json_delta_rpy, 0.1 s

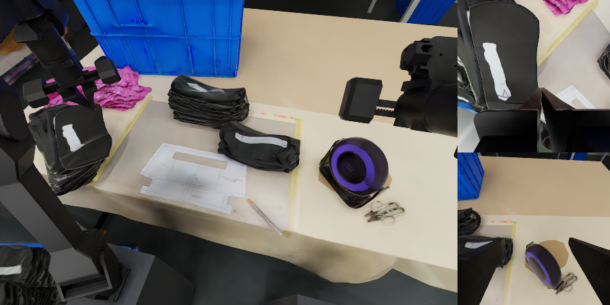R 354 -231 276, 76 -1 -64, 0 -100 1, 86. L 334 401 168, 5 3 -100, 68 -74 1, 0. Camera 11 -30 543, 57 14 -81, 23 -97 -1

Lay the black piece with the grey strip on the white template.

{"left": {"position": {"x": 0.1, "y": -0.4, "z": -0.6}, "rotation": {"roll": -0.1, "pitch": 0.0, "yaw": 0.2}}}
